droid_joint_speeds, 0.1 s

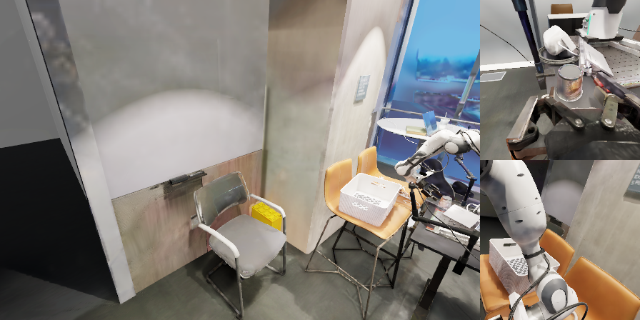R joints -9 56 -17 -94 -5 84 -17, 313 -215 34, -92 13 -38, 14 99 0, 82. Camera 144 1766 990, 69 -58 -42, -64 -76 0

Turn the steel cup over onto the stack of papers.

[0.00, -0.02, 0.00, -0.11, 0.01, 0.07, 0.01, 0.03]
